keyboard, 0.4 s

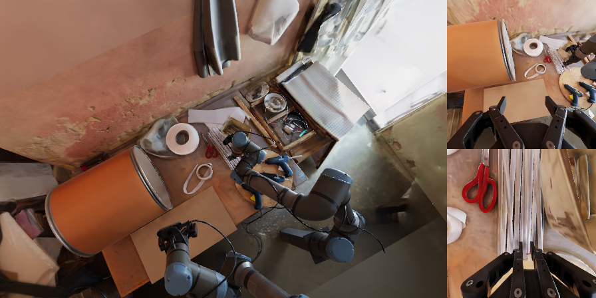R 87 1362 369, 0 100 0, 78 0 63, 20. L -182 961 -41, -19 88 44, 93 1 37, 87. Camera 1400, 0 96 29, 100 0 0

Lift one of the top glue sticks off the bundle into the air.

R> f6 x1
